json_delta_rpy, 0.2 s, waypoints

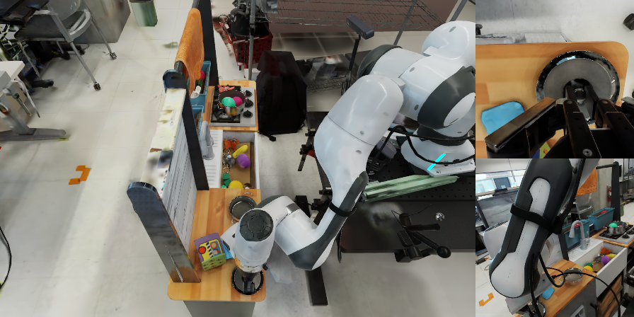R 584 369 29, 0 -1 -100, 0 100 -1, 18. Camera 620 634 895, 1 -64 -77, -100 -3 1

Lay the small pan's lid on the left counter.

{"arm": {"position": {"x": 0.9, "y": 2.7, "z": -5.3}, "rotation": {"roll": 0.6, "pitch": 0.3, "yaw": -0.2}, "grip": 0.00}}
